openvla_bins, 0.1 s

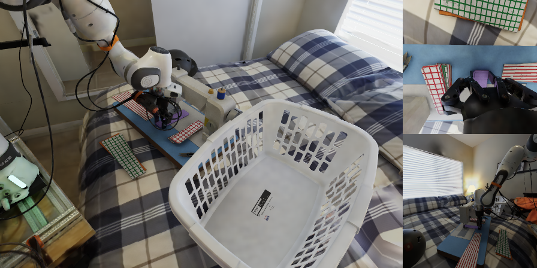R -189 -48 977, -13 72 68, -72 -54 44, 47. Camera 732, 2 -71 -70

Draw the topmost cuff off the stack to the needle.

128 128 128 128 129 127 119
